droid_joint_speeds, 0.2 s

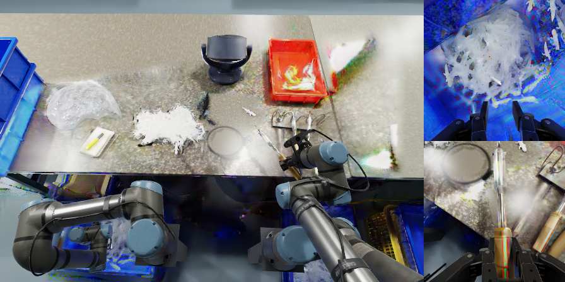R joints -76 -62 -149 -39 98 -19, 334 -269 874, 32 21 -92, 56 -83 0, 29. L joints 11 -186 -95 12 91 -228, 43 719 225, 0 0 -100, -52 -85 0, 40. Camera -80 20 1813, 47 2 -88, 4 -100 -1

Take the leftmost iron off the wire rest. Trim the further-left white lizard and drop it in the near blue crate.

[0.00, 0.00, 0.00, 0.00, 0.00, 0.00, 1.00, -0.01, 0.13, -0.04, -0.09, 0.00, -0.01, 0.54]
